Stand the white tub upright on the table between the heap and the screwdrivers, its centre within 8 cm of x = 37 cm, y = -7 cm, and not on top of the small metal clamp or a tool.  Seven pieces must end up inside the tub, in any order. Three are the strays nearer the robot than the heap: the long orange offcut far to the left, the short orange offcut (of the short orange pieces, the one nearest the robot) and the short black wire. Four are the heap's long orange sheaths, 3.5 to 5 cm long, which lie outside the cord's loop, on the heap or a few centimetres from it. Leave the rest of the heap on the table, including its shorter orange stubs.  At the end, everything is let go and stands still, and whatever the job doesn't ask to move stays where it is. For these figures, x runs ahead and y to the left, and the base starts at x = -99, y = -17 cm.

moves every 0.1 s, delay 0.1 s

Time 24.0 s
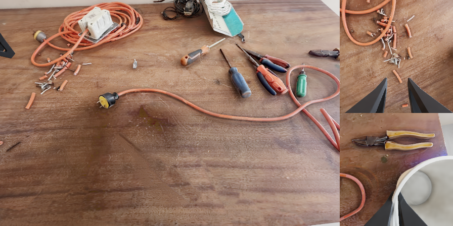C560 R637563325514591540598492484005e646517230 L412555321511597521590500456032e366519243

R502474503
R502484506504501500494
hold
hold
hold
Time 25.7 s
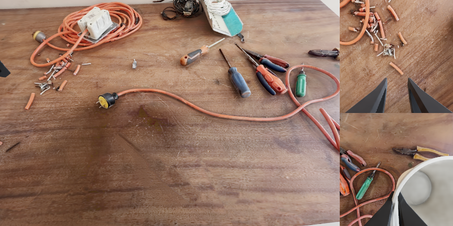C560 R615545329506590543600491505005e645523240 L410560312512598515574501433032e365514237

R458501504499489500495 L493508489498506501500
R456502504499488500495e495496524 L492510488497505501500
R457500503500489499495 L493510488497506501500
R459500503500490500495 L492510489497506502500
R457503504499488500495 L492509489497505502500
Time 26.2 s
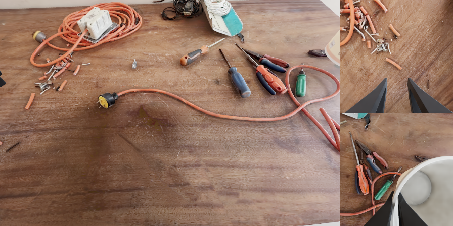C560 R596544332499590544598491520005e643521250 L409562308513598512563501422032e365512234

R458501504499489500495 L492510489497505502500
R459500503500489500495 L492510489498506502500
R458501502500489499495 L492510489498506502500
R458502502499489499495e488491528 L492509488497506502500
R458500503499489500495 L492509489497505502500
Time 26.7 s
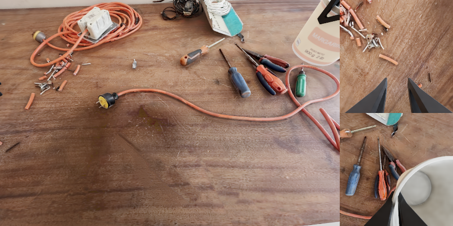C560 R577545334492590543593491536005e638521263 L407565303512599509552502414032e365511231

R460500503500490500495 L492510489498505502500
R459502503500490500495 L492510488498506502500
R459502502500489499495e483486527 L492509487497506502500
R460499503500489499495e482481526 L493509488498506502500
R463498503500490498495 L492509489498506502500
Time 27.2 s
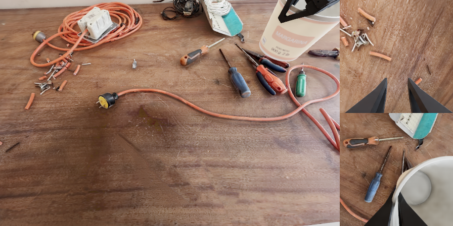C560 R558545336485590541586492551005e630518277 L406568298510599506539502408032e365510230

R461502504500491500495 L492509487497506502500
R462504505499491500495 L493509488498506503500
R464501507499491500495e477482523 L493509488498506503500
R465500509499492500495e477476522 L494509487498506502500
R467498509500493498495 L495509487498507502500
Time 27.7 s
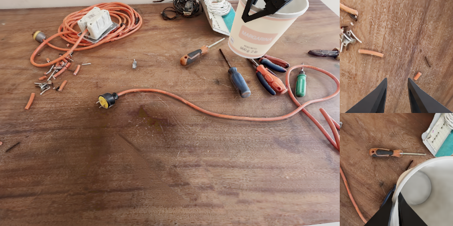C560 R539545337477590537575492565005e620514289 L403571294507600504527502404032e365509228

R465501508499492499495 L495509486498507502500
R463504506499492499495 L496508487498507502500
R464502508499493500495e472482519 L496508485498507502500
R464501508499492500495e471478517 L497508485498508502500
R468498510501493498495 L498508484497508502500
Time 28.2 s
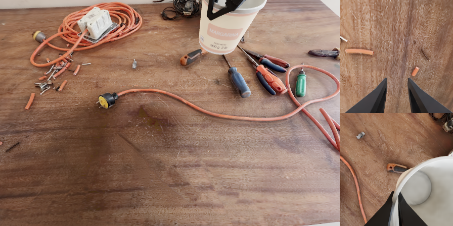C560 R520545339472590533564492576005e608508299 L401574290505600503514503401032e365508226

R466500510500493499495 L499508485498508502500
R464503508499492499495 L499508484498509502500
R464502509499493500495e468488514 L499508484498509502500
R465504509499494500495e468487513 L499508485498508501500
R467504510500494498495 L499508484498508501500
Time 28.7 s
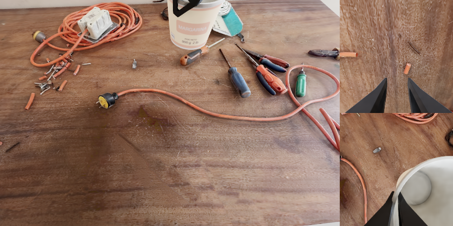C560 R502545342467590528551492586005e593504307 L399577285502600502500502400032e365506224

R466505510500494499495 L498507484499508502500
R468513509499495499495 L501504488499505501500
R471520509499497499495 L503501493
R477530508 L502500496
R482539505 L502500496
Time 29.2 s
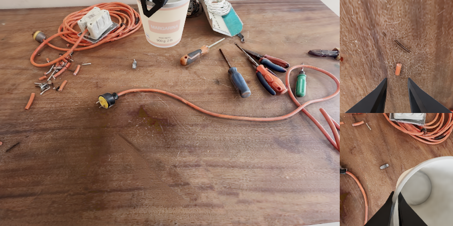C560 R485548345464590526541490590005e579503312 L398579281500600502492502400032e365505223

R487538503 L502500496
R494529503 L501500497
R498521503 L500500498
R501515503
R501514502
